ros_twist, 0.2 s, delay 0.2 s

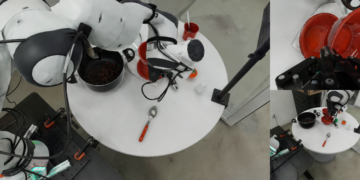R 650 -116 167, 14 46 -88, 62 65 44, 3. Camera 189 -379 956, 34 30 -89, 65 -76 0

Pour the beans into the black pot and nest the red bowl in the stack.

twist: {linear: {x: 0.000, y: -0.004, z: -0.080}, angular: {x: 0.01, y: 0.01, z: 0.01}}
gripper: {position: 0.000}
